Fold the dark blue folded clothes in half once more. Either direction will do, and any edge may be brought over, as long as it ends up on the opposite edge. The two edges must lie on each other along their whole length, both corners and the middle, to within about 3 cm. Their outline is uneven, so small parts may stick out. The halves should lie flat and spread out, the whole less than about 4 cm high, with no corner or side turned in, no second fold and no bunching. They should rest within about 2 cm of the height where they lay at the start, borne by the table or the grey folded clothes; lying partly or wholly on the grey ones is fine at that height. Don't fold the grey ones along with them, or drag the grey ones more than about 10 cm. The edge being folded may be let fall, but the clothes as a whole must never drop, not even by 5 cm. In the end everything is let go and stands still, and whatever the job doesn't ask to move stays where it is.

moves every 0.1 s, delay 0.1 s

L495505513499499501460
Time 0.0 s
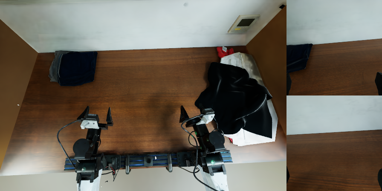C569 R557653298480509597597515519098 L446649292504504600600504496098

L490510527497499502460
L487523536491499502460
L492529526489500502471
L493524525492501503482
L491514530496500503500
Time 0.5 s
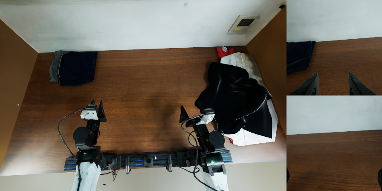C569 R557653298480509597597515519098 L441651302501507600600504499033

L488520536493500504500
L491510529495500503500
L490500531499500504500
L489497536500500504500
L486502542498499505500
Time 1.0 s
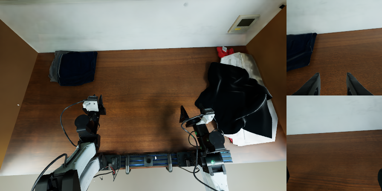C569 R557653298480509597597515519098 L437661314499518598600506500030

L489500532500500504500
L488499533500499505500
L486502536499499505500
L484504542498498505500
L486502532499498504500
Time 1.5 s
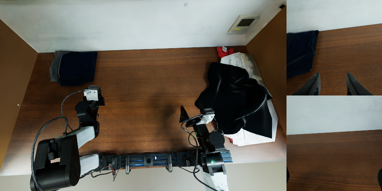C569 R557653298480509597597515519098 L433666329497524597599510500030

L486504532498498505500
L483508535497497505500
L481510541496496506500
L484506531497497505500
L483506531497496505500
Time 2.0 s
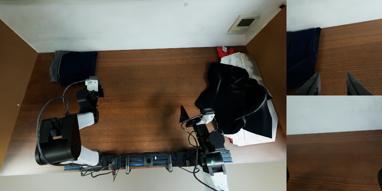C569 R557653298480509597597515519098 L429670341495530595599514501030

L482508535496496506500
L479512541495495506500
L483507531497496506500
L483508531496496506500
L482511533494496507500
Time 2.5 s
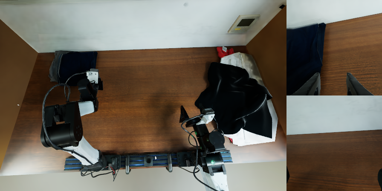C569 R557653298480509597597515519098 L423676354490538592598519503030

L482512537494496507500
L484509531496496507500
L486508526496496507500
L488508521495496507500
L489508519495496506500
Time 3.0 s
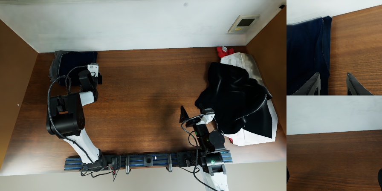C569 R557653298480509597597515519098 L418682363484545588597525505030

L491505517496497506500
L493504515497497505500
L495503514498498504500
L497503513498499504500
L497504513498499504500
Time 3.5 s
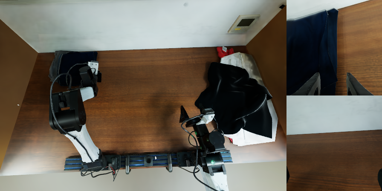C569 R557653298480509597597515519098 L415685367478550584595530507030

L498504513498499504500
L499503512498499503500
L500501509
L500499508
L501499507
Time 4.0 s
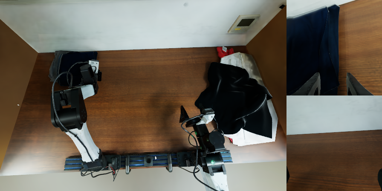C569 R557653298480509597597515519098 L414687369476552582594532507030

L501499507
L501500507
L501500505
L501500503
hold
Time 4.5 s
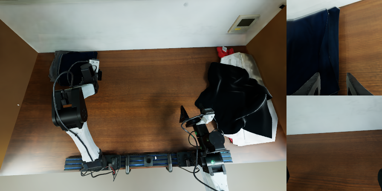C569 R557653298480509597597515519098 L414687371475552582594533507030

hold
hold
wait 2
L499507500500499500500
L498512500
L496518499
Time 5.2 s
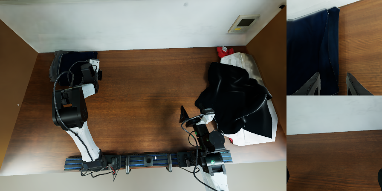C569 R557653298480509597597515519098 L414688371475552582594534507030

L494520499
L493519497
L494519496
L496514496
L496513494
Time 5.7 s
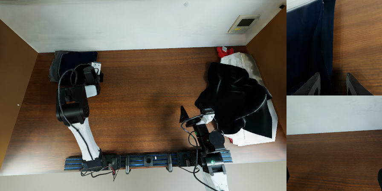C569 R557653298480509597597515519098 L414694372475551582594534508030

L496514493
L496517492
L494519491
L493521490497498499500
L492522489497499499470
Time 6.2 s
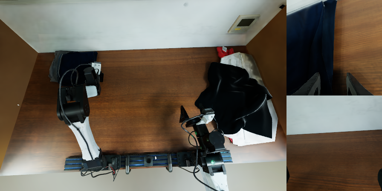C569 R557653298480509597597515519098 L413695373474548584593535509030

L491523489496499498470
L496526488494500497489
L496525488494499497490
L496525488494499497490
L495525487495499497490
L495525487495499497490
L495525487494499497490
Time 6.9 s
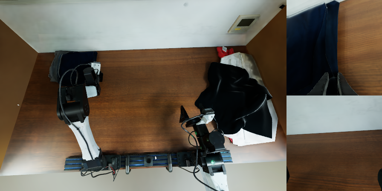C569 R557653298480509597597515519098 L412694373473546584593536510010

L496525487494499497490
L496525487494499497491
L496524487494499497491
L497501493496499490491
L499478499499499483491
L496462500502499476491
L493451500507499473491
